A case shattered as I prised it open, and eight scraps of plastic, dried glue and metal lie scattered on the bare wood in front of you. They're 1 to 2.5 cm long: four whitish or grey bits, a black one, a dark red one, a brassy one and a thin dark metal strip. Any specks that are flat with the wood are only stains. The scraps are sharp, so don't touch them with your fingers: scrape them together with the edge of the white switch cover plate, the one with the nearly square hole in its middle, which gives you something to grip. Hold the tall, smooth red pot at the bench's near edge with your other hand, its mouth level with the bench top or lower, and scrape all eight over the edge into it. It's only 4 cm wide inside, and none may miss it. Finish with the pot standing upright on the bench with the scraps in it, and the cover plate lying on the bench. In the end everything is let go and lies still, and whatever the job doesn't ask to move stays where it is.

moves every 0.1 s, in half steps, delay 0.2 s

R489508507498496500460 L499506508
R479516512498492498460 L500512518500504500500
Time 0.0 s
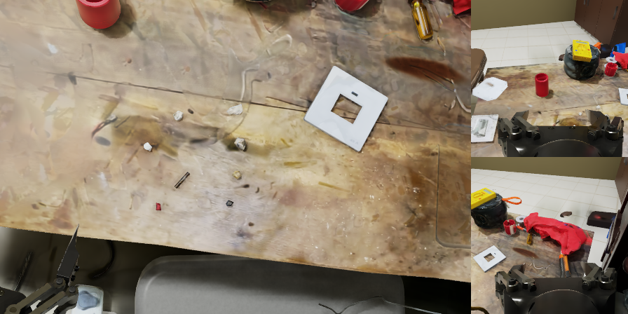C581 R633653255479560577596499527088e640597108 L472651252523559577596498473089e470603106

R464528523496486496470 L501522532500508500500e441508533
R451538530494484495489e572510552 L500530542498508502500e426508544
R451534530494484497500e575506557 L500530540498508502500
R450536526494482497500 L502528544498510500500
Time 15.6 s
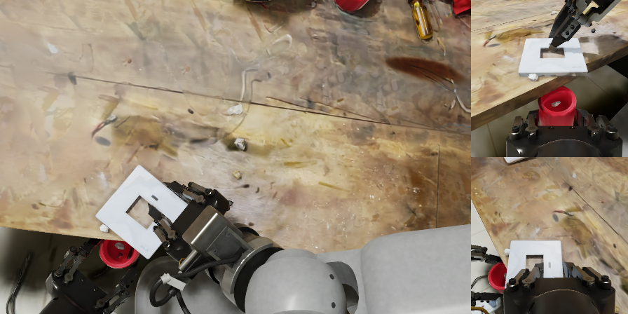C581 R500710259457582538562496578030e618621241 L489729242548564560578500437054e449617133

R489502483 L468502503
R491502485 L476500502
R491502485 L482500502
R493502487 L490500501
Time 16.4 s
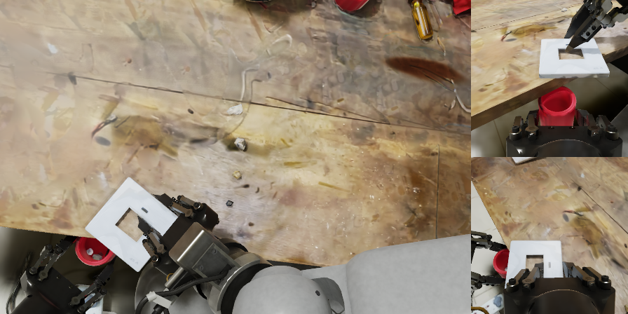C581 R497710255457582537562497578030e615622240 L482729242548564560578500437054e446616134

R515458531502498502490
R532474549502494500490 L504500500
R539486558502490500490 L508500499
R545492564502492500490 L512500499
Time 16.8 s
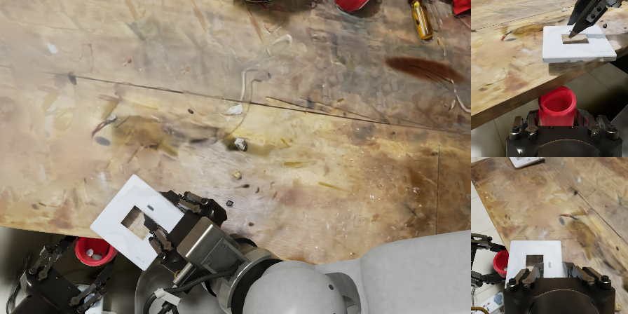C581 R500705258456582535560497580030e620618243 L482729242548564560578500437054e447616134

R545494562502494500490e540446530 L522500496
R545494562502492500490e536444529 L531502493
R548494568502492500490 L537502491
R534496549 L525502492
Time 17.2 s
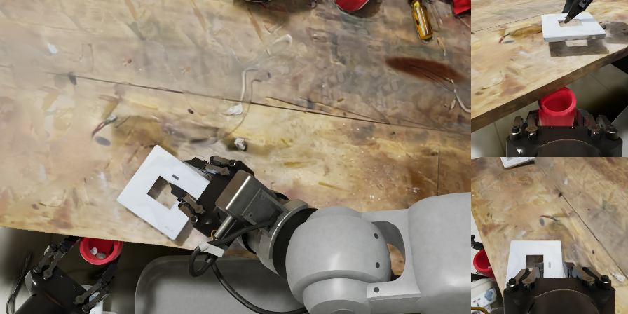C581 R508704269453582532554498584030e627610247 L485729243548564560578501437054e447616134

R532496547502496500490 L527500492
R534496549500490500490e523454518 L531502493
R554494575504492498490e526446518 L541500490
R535492555 L529500490
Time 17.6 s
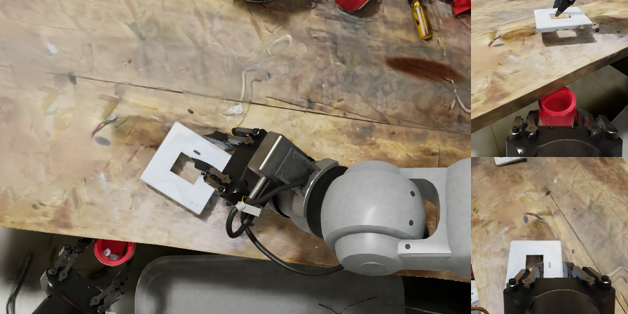C581 R516705277452582529550498587030e633603250 L490729242548564560578501437054e449617133

R534496547502496500490 L529500492
R534496549500492502490 L533502491
R552494573502494500490 L541500490
R535494553 L529502490
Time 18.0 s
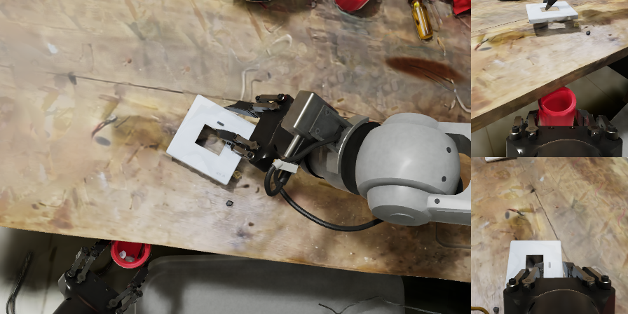C581 R523704287450582527545498589030e636596252 L495729242548564560578501437054e451617131

R534494549502496498490 L527502492
R536496551502492500490 L531502493
R550494573504492500490 L541500492
R536496551 L529500492
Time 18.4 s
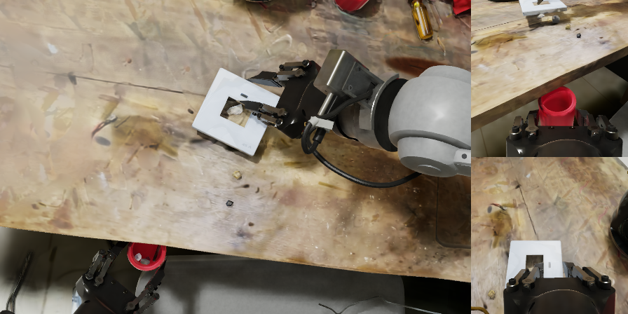C581 R530704296449582525540498592030e639591253 L501729241548564560578501437054e453618130

R534498549502496500490 L537500491
R534500551500492500490 L547500490
R534514549 L561498487
R515526529 L555500489e531512487
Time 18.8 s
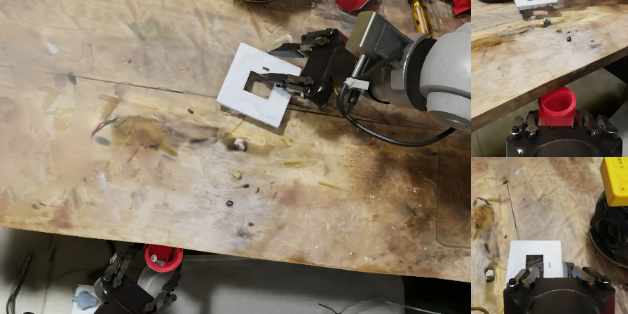C581 R538705305447582522536498593030e640589253 L508729240548564560578501437054e456620129

R498532502 L541500492e527510488
R496526498 L527500492
R492510495e501518492 L512500495
R491504485e507514491 L507500495
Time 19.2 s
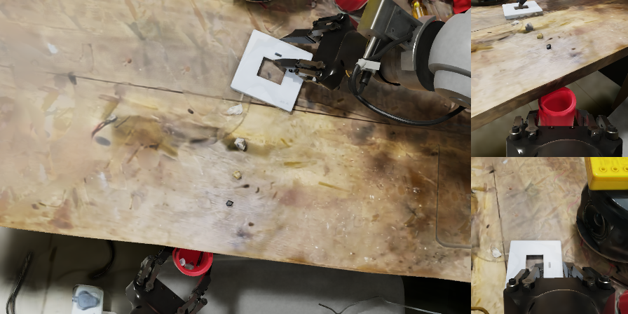C581 R541710308448582523536497593030e639590253 L515729239548564560578500437054e460621128

R487502463502500500490 L502500496
R483502444 L502502496
R474504425500500500490 L502502496
R475502421498504500490 L502502496
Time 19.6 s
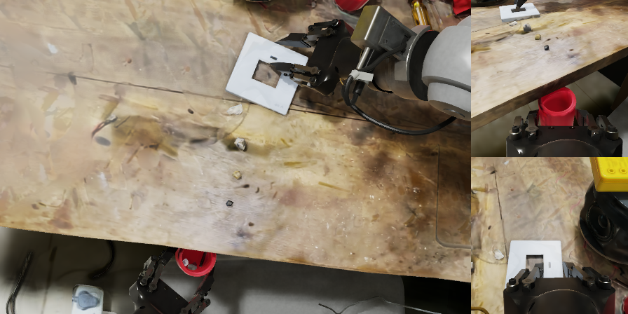C581 R538710304448582525536495593030e640592252 L516729239548564560578500437054e460622127

R475502418498510500490 L502502496
R473502415498514500490e517542469
R471502413496514502490e515548467
R471502413496516502490
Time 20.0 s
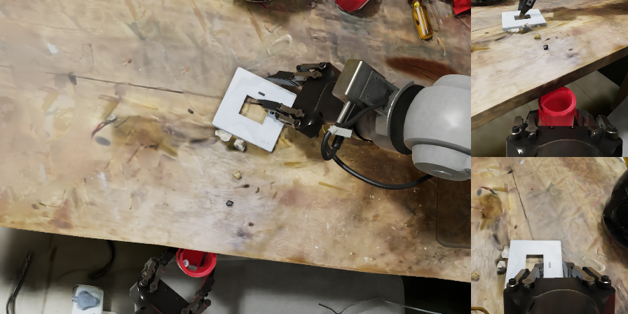C581 R534710291451582530543493590030e642597249 L516729238548564560578500437054e460622127

R483502444498510502490
R480502448498506502490
R484502456498508500490
R478502448496506500490
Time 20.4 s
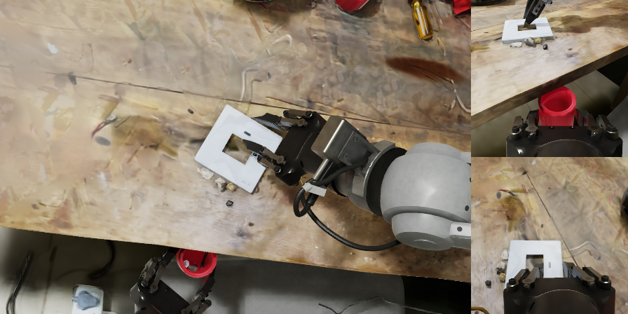C581 R531710281453581534551493586030e643604244 L516729238548564560578500437054e460622127

R483502460
R487502469498504500490
R490502473500508500490e488508501
R489502469498506500490e488508503
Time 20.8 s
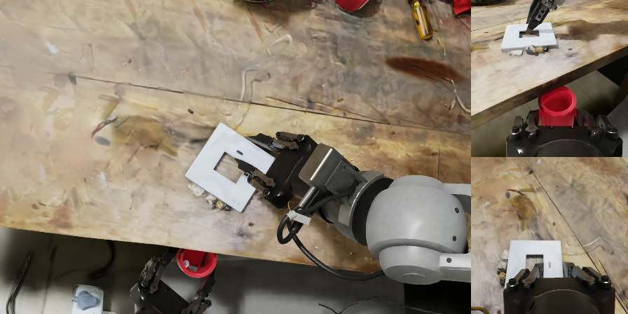C581 R528710274455582536555494583030e642607243 L516729238548564560578500437054e460622127

R490502473498504500490
R494502479
R492502479498504500490
R494502481
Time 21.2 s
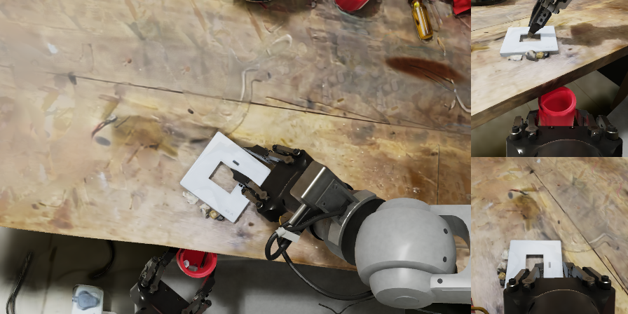C581 R527710271456582538558494581030e640609242 L516729238548564560578500437054e460622127

R492502479498504502490
R494502481498506502490
R495502486e492502503
R495502490e493496507
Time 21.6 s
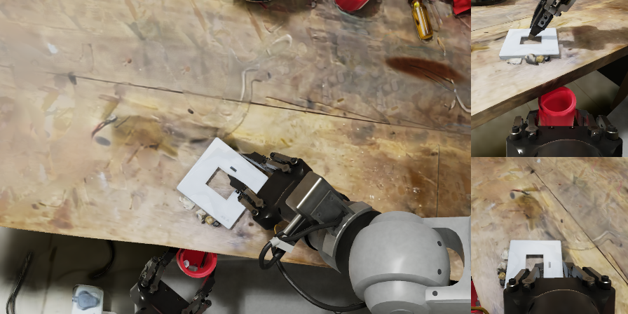C581 R526710269458581540561494579030e639610242 L516729238548564560578500437054e460622127

R499502494
R499502494
R501502494
R501502494
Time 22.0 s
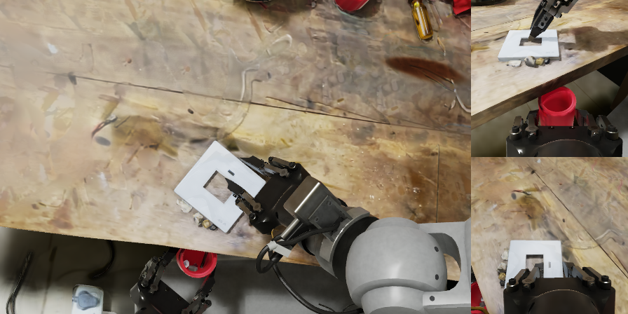C581 R525710268457581539562495578030e639611242 L516729238548564560578500437054e460622127

R501502494
R500502496
R497502492
R493502487500498498490 L498500500
R488502481
R484502475 L496500500
R484502475 L494500499
R482502474 L494500499
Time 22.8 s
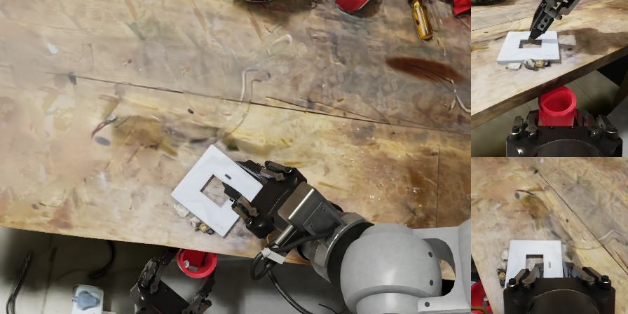C581 R524710266458582540561494579030e637611242 L516729238548564560578500437054e460622127

R484502477 L492498501
R486500479 L490498501
R489502483 L488500503
R489502483 L488500503
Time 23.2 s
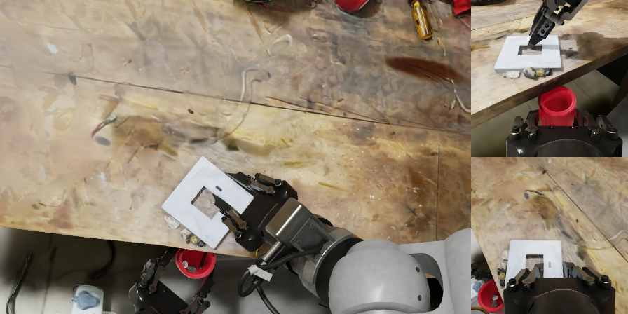C581 R521710262458582539561494579030e635613242 L515729238548564560578500437054e460621127

R491502485 L486500503
R491502485 L484498505
R491500485 L477500506
R489500485 L473500506
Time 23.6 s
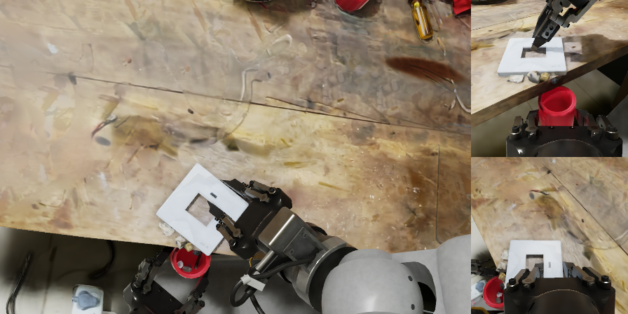C581 R519710260458582539561494579030e633615241 L513729238548564560578500437054e459621127

R491502485 L471500506
R491502487 L471498508
R489500485 L467498507
R489500485 L465498507
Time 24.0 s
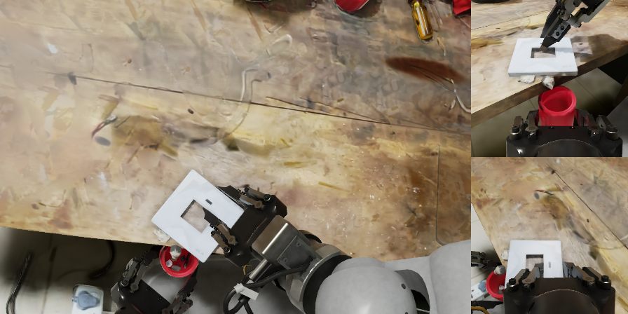C581 R518710258458582539561494579030e632616241 L509729238548564559578500437054e457620128

R493502487 L473500506
R495502492 L479500506
R493500491 L481498506
R493500491 L479498508
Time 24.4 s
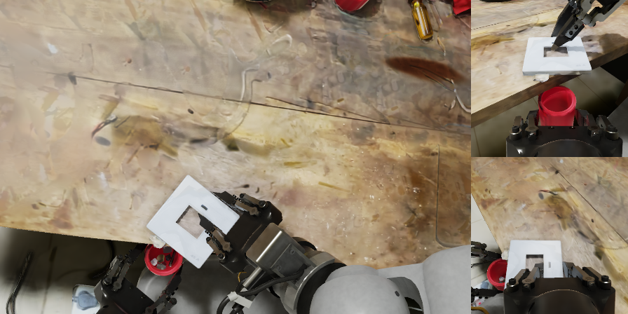C581 R516710256458582539561494579030e631617241 L504729239548564559578500437054e455619129

R497502494 L483498509
R495502492 L485498507
R493500489 L485496507
R493500489 L489498507
